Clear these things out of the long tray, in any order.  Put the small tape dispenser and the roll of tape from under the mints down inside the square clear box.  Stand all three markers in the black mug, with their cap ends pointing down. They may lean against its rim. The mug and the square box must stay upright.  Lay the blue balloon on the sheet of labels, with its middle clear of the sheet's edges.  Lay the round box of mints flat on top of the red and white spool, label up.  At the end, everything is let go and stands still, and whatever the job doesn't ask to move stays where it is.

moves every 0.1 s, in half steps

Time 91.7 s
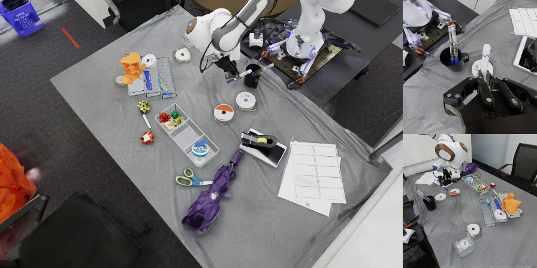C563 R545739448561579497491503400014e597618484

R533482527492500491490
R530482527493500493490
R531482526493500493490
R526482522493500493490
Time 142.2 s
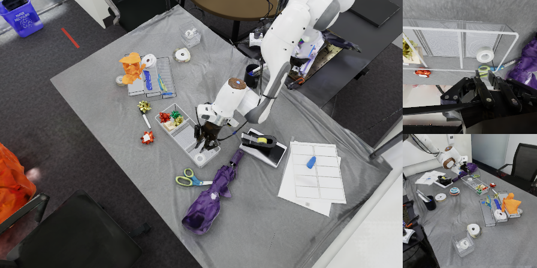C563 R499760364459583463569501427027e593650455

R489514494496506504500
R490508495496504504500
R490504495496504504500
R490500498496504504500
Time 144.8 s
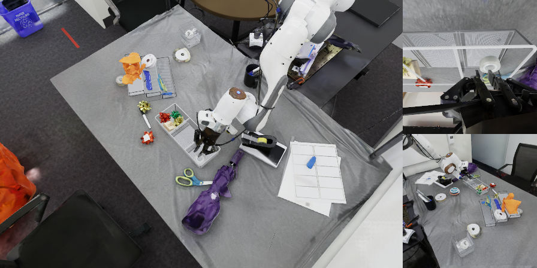C563 R497771364455582465563501422027e594660450

R489522491
R490516492
R492516494
R493516495
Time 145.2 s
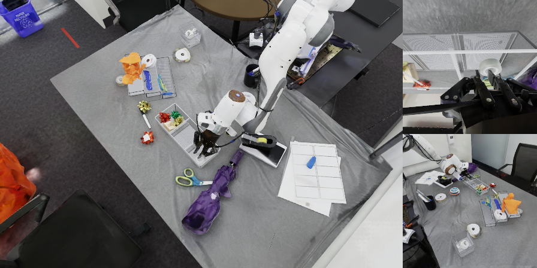C563 R497774363455582465562501422027e593663450

R492516497
R492512497
R492508497
R492504497
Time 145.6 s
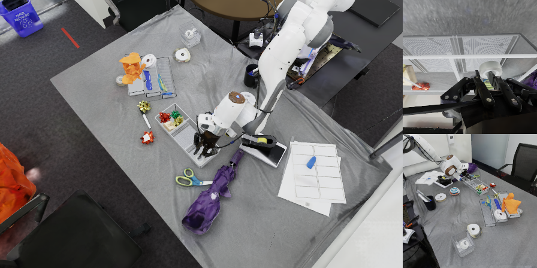C563 R497776363455582465562501422027e593665449

R493500498
R492500500
R492500500
R493500501
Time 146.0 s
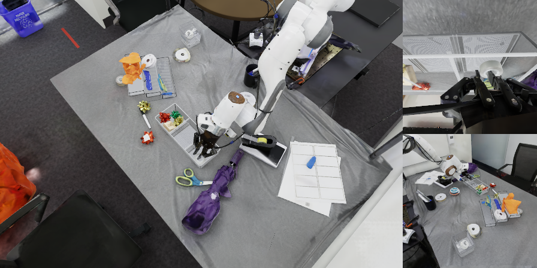C563 R496776363455582465562501421027e593665449

R497502500
R499502499
hold
R503500497
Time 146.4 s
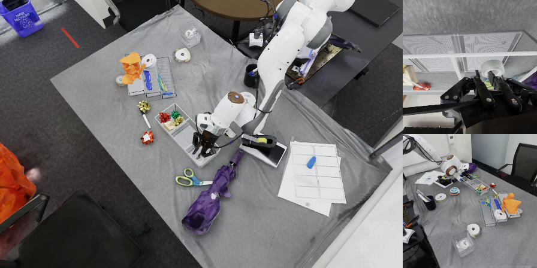C563 R495776363455582465561500421027e592666450

hold
hold
hold
hold
hold
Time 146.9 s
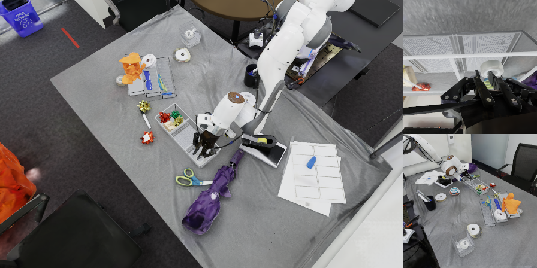C563 R496776363455582465561500421027e592666450

R501500501501500501473
R501500501501500501473
R501500501501500501477
R503504503503500500484
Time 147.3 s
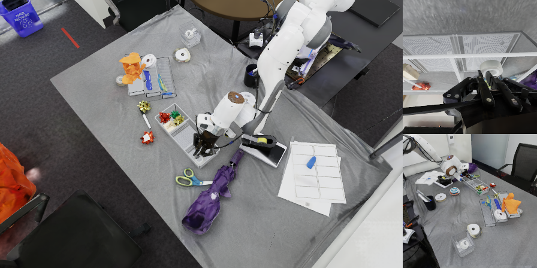C563 R495776362454581464561500421015e592666450

R503504503503500500485
R503502503503500500485
R503504503
R503502503
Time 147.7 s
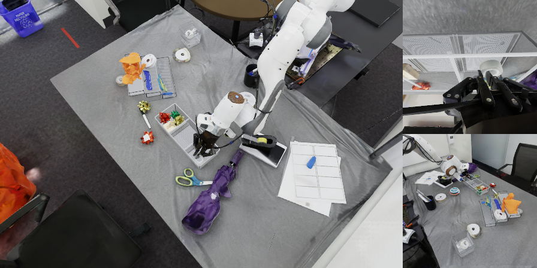C563 R495776362454581464561500421015e592666450

R503504503
R503504503
R503504503
R503504503
